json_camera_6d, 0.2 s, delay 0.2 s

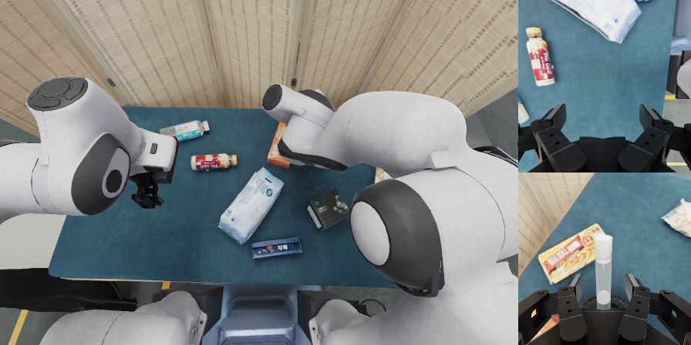R 224 -154 860, 59 11 80, 36 85 -38, 50. L -239 29 595, 3 39 92, -5 92 -39, 85. Camera 865, -2 -39 -92
{"right": {"position": [0.224, -0.154, 0.860], "rotation": [0.722, -0.513, -0.465, 0.361, 0.852, -0.378], "gripper": 0.050}, "left": {"position": [-0.239, 0.029, 0.595], "rotation": [0.998, 0.035, -0.042, -0.049, 0.919, -0.391], "gripper": 0.085}}

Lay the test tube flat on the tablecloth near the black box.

{"right": {"position": [0.225, -0.155, 0.862], "rotation": [0.724, -0.506, -0.469, 0.362, 0.857, -0.367], "gripper": 0.000}, "left": {"position": [-0.239, 0.029, 0.595], "rotation": [0.998, 0.035, -0.043, -0.049, 0.919, -0.391], "gripper": 0.085}}
